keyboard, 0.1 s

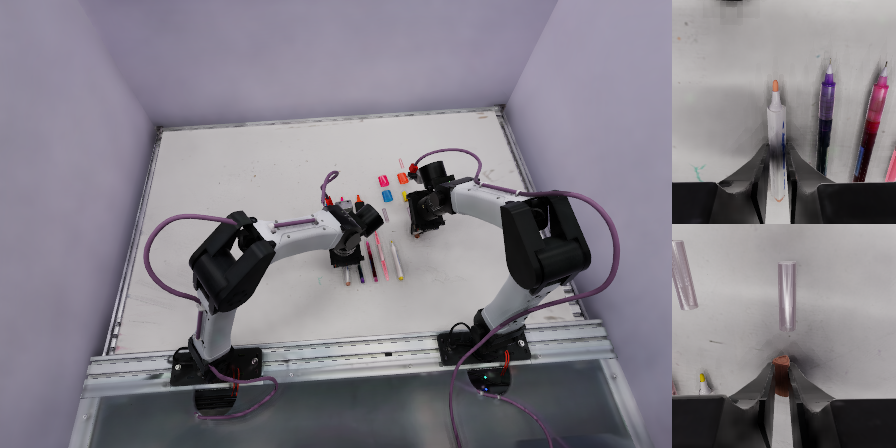R 198 872 465, -20 93 31, 97 15 20, 12. L 5 873 370, -4 95 31, 99 -1 15, 12. Camera 889, -2 87 48, 100 2 0

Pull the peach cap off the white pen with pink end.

R> a1 r1 x11 L> r1 x12
